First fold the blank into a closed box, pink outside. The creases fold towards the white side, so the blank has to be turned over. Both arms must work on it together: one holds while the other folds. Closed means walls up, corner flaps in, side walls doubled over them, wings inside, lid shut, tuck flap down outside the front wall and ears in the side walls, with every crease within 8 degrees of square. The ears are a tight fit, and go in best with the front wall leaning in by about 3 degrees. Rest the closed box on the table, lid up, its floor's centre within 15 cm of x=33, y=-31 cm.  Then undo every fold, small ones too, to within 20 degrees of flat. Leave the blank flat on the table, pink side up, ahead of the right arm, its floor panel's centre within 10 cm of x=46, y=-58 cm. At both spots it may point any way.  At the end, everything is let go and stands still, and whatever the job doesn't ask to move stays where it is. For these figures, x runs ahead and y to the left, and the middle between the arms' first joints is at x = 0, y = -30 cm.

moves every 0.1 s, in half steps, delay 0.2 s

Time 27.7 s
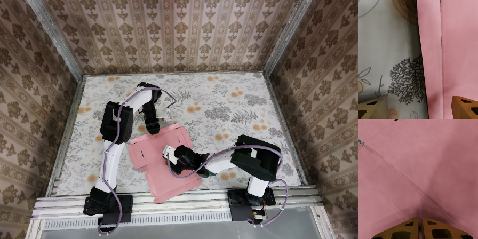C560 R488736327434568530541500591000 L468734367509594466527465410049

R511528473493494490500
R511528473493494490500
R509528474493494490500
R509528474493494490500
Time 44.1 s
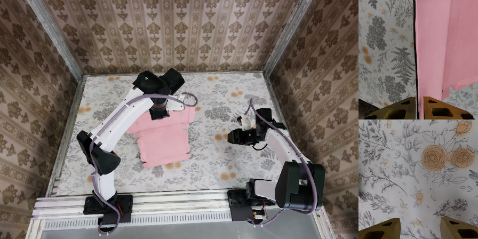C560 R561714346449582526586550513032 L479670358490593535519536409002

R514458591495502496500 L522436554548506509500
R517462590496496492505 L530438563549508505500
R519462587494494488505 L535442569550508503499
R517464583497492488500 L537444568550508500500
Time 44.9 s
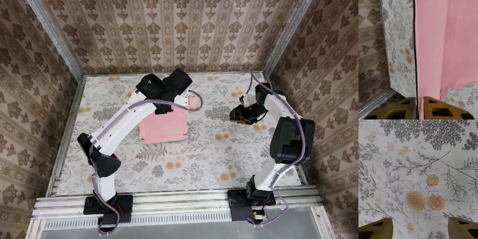C560 R568712371453588511588547499043 L482662367487579559508561421002

R502470511502492494500 L551456579563508500500
R496466499505494496500 L557458583568508499500
R494466505508494496500 L562450587572508497500
R493464510510496497500 L556440575563504493500
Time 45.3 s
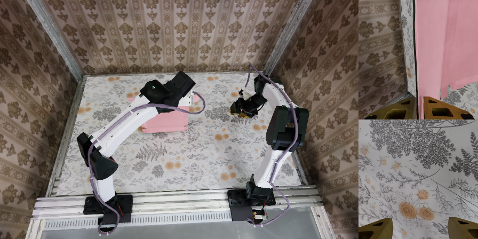C560 R570712377456590504590544499043 L487664374488568573500573432002

R493464512511496498500 L549438567563502490500
R495466514511496498500 L543436560560500487500
R497472510511498498500 L535446554558500489500
R498478506508498499500 L529440545548498489500
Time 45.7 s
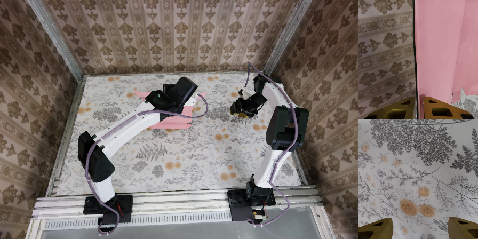C560 R570711377457590504590543500043 L492666381492553584495584446002

R499482502506500499500 L525434539545496487500
R499486502 L523432535544496485500
R500492503 L520442533542494487500
R500496503 L517450530541494489500
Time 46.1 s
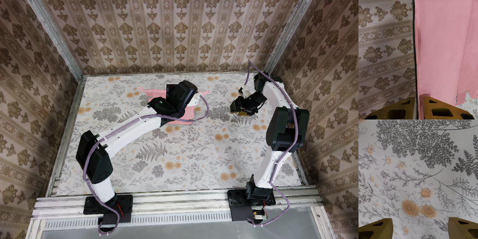C560 R569709378457590506590543502043 L495665385495543590493590457002

L516446532542494487500
L515446529541494486500
L512442524535492487500
L507442520531492486500
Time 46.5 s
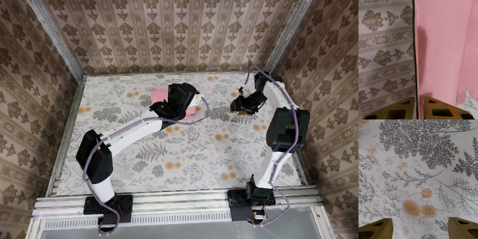C560 R569708378457590507590543503043 L497667388497535593491593464002

L502446517525490487500
L502454514522490487500
L500458513521490488500
L500458513521490488500
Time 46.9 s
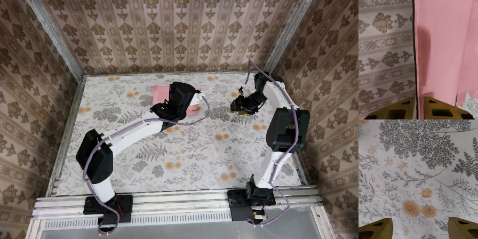C560 R569708378457590507590543503043 L498665389498531595492595468002

L502462511518492489500
L503470510514494491500
L507480508512496491500
L508486506508498493500
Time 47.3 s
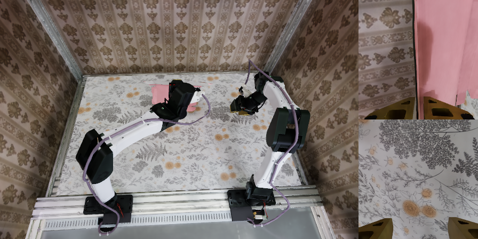C560 R569708378457590507590543503043 L497661390495526596494596474002

L509494504504500495500
L509500502
L510504500
L509506502
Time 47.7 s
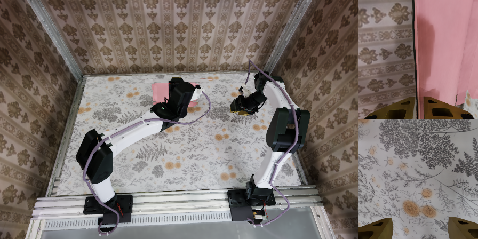C560 R569708378457590507590543503043 L497659390494522597498597477002

L506506502
L505504504
hold
L502496501
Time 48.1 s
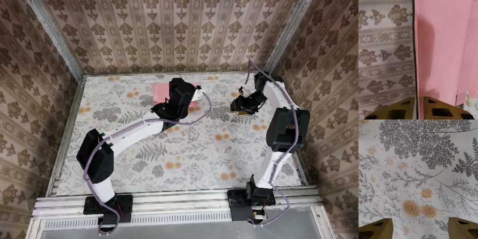C560 R569708378457590507590543503043 L498660390494523597497597477002

L502494501
L502494501
hold
hold
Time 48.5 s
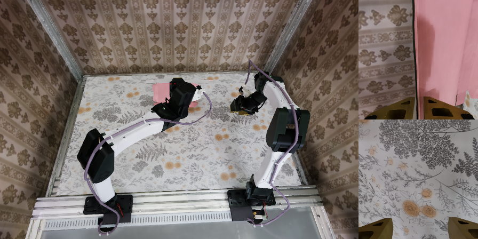C560 R569708378457590507590543503043 L498659391494523597497597477002

L501504498
L500504500
L501504498
L500520493513502500500
L502538487527500501500
L503554480539500502500
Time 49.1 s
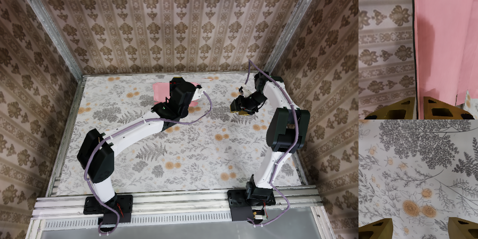C560 R569708378457590507590543503043 L498659391495521598498598478002

L501540476549498502500
L498518473552498497499
L491512468549496495500
L489514462545496494500
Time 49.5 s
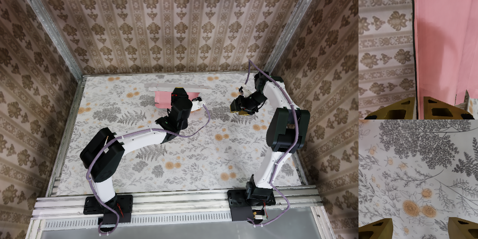C560 R569708378457590507590543503043 L500672388497506600494600493002

L488518456542496494500
L487526445524496495500
L485532434504496495500
L484532425488494496500
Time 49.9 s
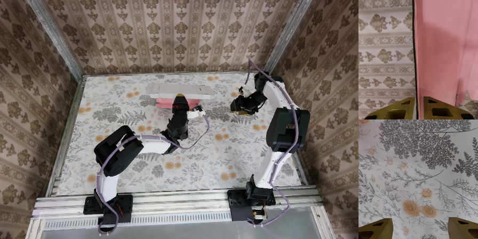C560 R569708378457590507590543503043 L501679383498489599495599510002

L484538425480494497500
L479536432472494497500
L476536439465494496500
L474544445461494498500
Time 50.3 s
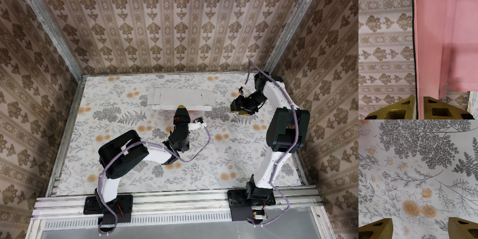C560 R569708378457590507590543503043 L503685373498495600496600505002

L473556447456494502500
L474568445455494506500
L475568443455494506500
L475562446454492505500
